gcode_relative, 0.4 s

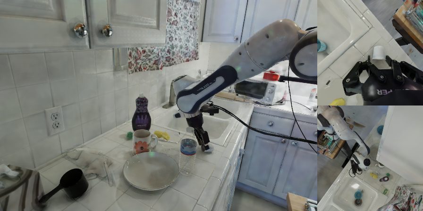R 514 -260 30, -37 -9 -93, -62 77 17, 59. Camera 384 535 509, 40 -85 -34, -90 -44 3

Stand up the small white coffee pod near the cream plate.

G91 G1 X-0.4 Y0.0 Z-0.1 A0.0 B0.0 C0.0 S10.1
